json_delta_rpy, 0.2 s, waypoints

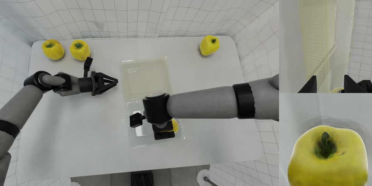R 234 -65 62, -37 -25 -90, 93 0 -38, 88. L 418 119 64, 15 -93 -34, 8 -33 94, 25. Camera 239 62 621, 23 -8 -97, -6 -100 6

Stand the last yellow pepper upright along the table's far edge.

{"right": {"position": {"x": -1.9, "y": -5.0, "z": -8.3}, "rotation": {"roll": -0.2, "pitch": -0.2, "yaw": -0.1}, "grip": 1.00}, "left": {"position": {"x": -0.1, "y": 0.1, "z": 0.1}, "rotation": {"roll": 0.1, "pitch": 0.0, "yaw": 0.0}, "grip": 0.27}}
